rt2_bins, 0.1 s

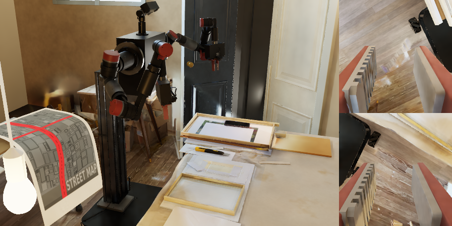R 352 -461 307, 7 5 -100, 50 -87 -1, 24. L 349 459 306, 7 -5 -100, -49 -87 0, 25. Base. Head 0 58. Camera 871 -1836 853, -32 88 -34, 94 34 0

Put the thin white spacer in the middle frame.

0 128 128 128 128 128 128 168 128 128 128 128 128 128 169 131 131 128 128 128
